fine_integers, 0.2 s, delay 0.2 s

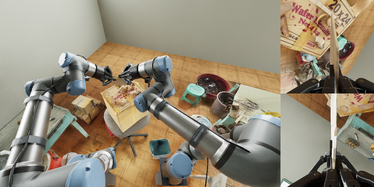R 434 49 581, 36 75 -56, -87 6 -49, 3. L 470 105 525, 39 -52 -76, 87 -6 48, 4. Camera -109 -67 1075, 64 0 -77, -1 -100 -1
43431,4858,58135,-16655,13972,2864,338,46989,10452,52543,18906,15403,-364,393

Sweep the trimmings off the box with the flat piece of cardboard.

43422,4850,58184,-16647,13982,2878,5280,47002,10455,52555,18911,15407,-378,49
